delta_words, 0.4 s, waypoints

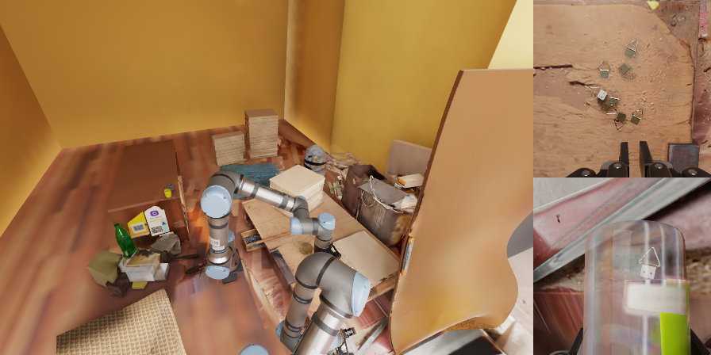R 360 1265 591, 44 80 41, -86 50 -5, 77. L 259 1043 806, 0 100 0, -91 0 -42, 13. Camera 1210, 0 54 84, 100 0 0

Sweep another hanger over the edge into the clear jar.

R right 5 up 1 away 2 tipaway 0 close 40 L left 49 down 120 away 54 ccw 8
